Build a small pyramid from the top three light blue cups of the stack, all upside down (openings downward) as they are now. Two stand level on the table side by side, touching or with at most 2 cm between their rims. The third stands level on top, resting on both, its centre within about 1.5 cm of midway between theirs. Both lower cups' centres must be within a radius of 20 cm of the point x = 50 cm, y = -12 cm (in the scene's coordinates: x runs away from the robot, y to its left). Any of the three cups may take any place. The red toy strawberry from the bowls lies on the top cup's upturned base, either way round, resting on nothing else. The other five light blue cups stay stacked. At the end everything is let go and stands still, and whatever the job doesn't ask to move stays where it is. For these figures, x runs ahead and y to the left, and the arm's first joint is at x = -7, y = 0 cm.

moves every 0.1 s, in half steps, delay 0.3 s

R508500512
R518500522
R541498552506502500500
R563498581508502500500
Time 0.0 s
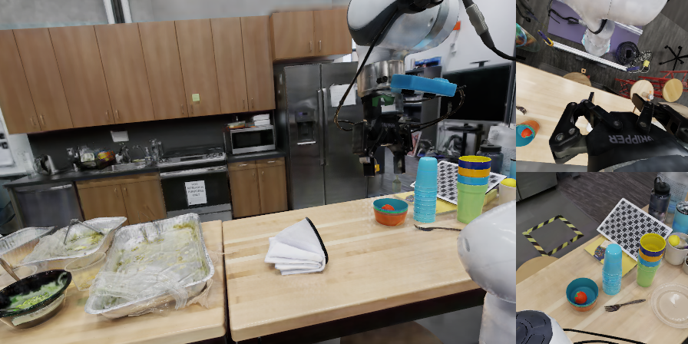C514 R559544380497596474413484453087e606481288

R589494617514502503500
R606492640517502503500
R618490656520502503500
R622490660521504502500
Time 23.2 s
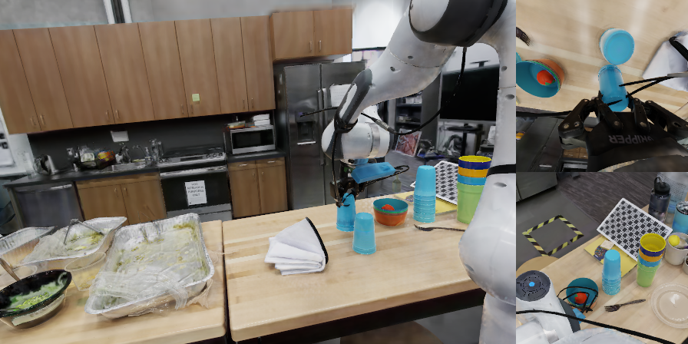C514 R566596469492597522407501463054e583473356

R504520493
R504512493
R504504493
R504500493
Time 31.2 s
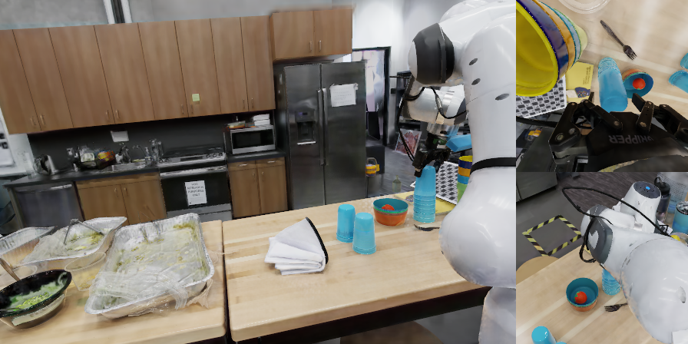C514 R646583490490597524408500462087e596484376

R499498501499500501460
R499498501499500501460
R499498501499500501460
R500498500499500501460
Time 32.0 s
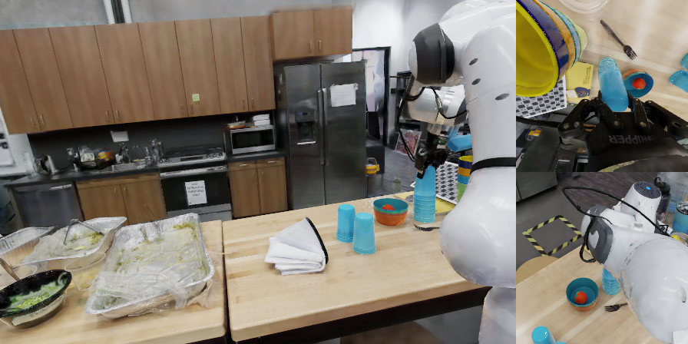C514 R646583490490597524407500462055e597484376

R500440497
R500416494
R502396490
R503370489
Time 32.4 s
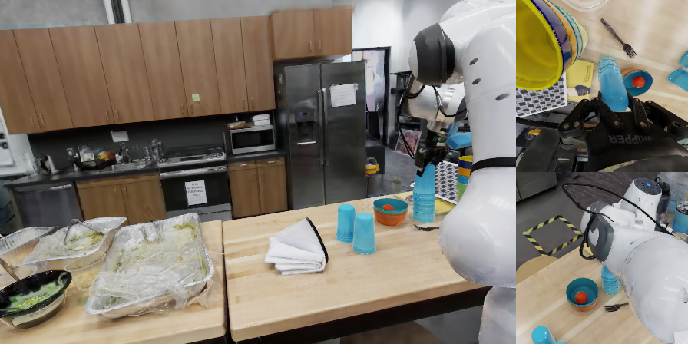C514 R646580492490596524408500461055e597483375

R503352486
R478366474496504496490
R451388461496504496490
R404426443494506497490
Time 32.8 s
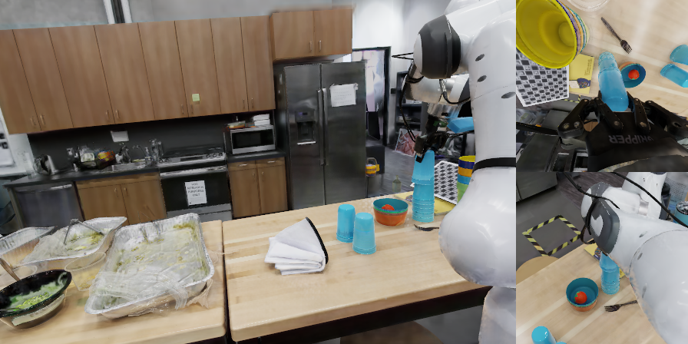C514 R645566493488596525408499460055e597481372

R366454426494506497490
R338484411494504500490
R327498403
R327510400
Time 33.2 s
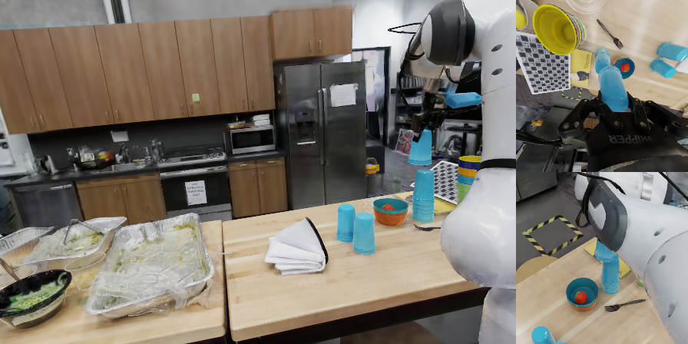C514 R638548490489596525408500460055e596477364

R331518398500506497490
R334528398503506497490
R337534401503506497490
R344548406504504496490
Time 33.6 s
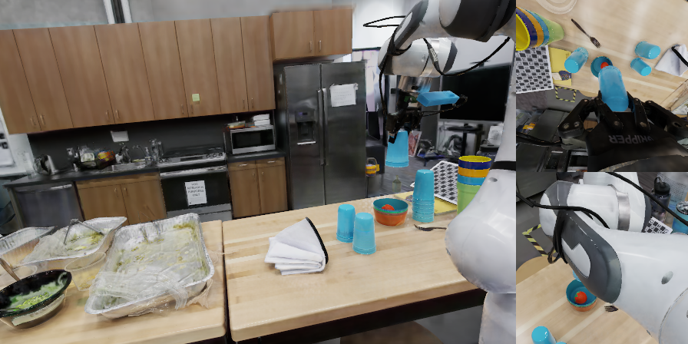C514 R612547480488597522408498460055e593471349

R351558410504504496490
R380572424504504496490
R408582436504506496490
R450574456503506497490
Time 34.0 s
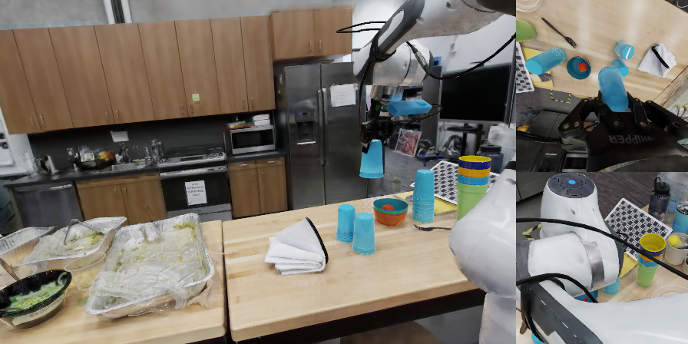C514 R585551468488597522408498460055e593469336

R479562473503506497490
R499538484503504497490
R503518492506504497490
R504508496506504497490
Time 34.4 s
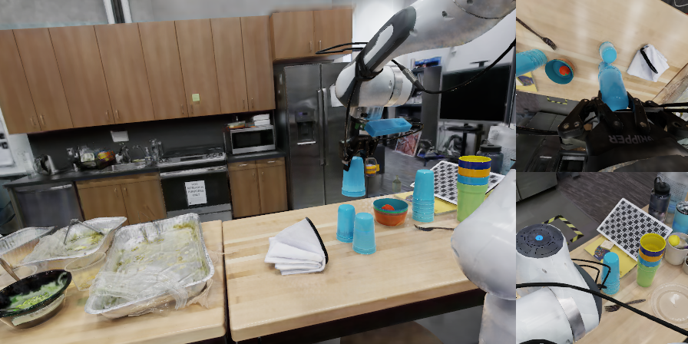C514 R570562460488597522408498460055e593468332

R504504496504504499490
R503504494
R503502494
R503502494
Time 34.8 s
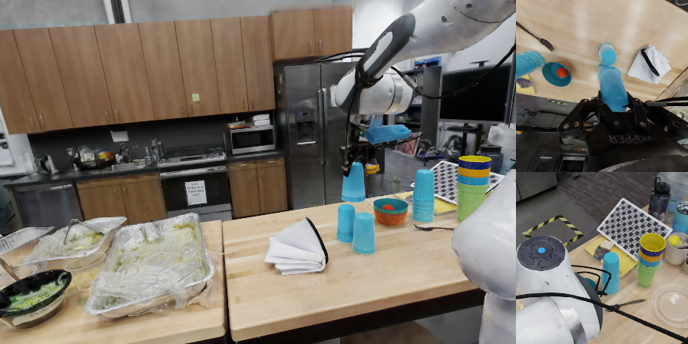C514 R569565459488597522408498461055e592468331

R503500494
R502500496
hold
hold
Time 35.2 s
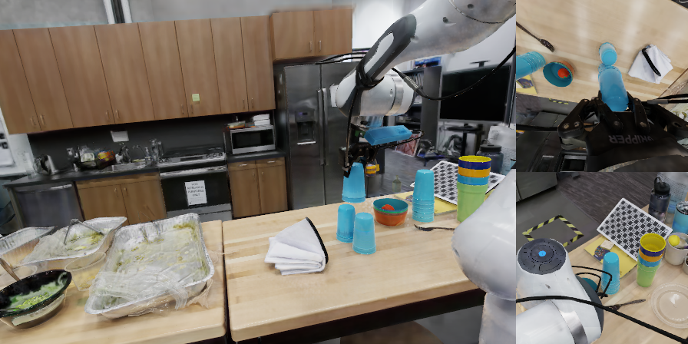C514 R570566459489597524408499462055e593468331

hold
hold
hold
R500514500
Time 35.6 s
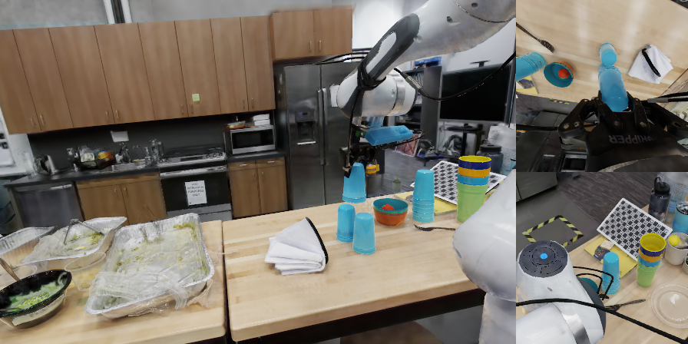C514 R570566459489596524407499462055e593468330

R501528499
R501540499
R503548500
R503546503
R500542506
R498530507
R498518507
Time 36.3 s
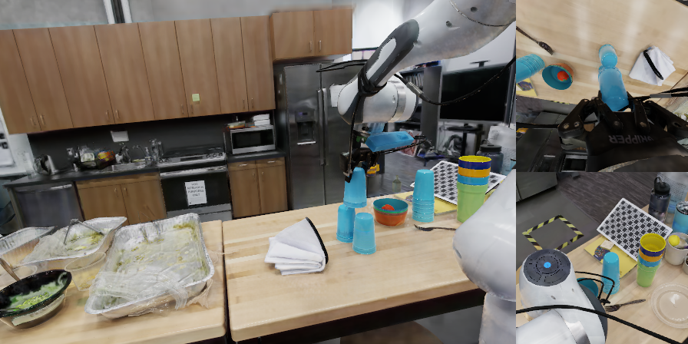C514 R570570458490596524407499463055e593468331

R498510507
R498506507
R498504507
R498504507
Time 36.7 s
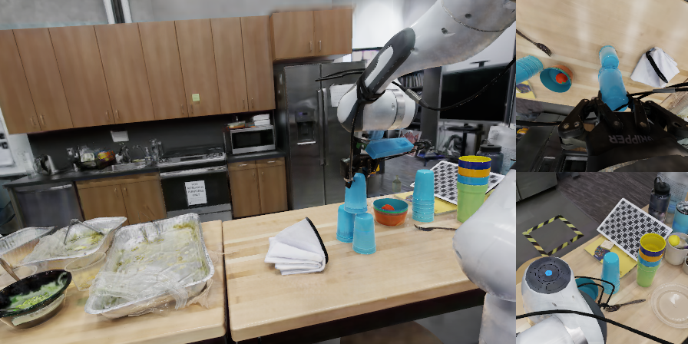C514 R571574457490597524407500463055e593468332

R498504507
R497504506
R497502506
R498500504
R500498506
R501496504
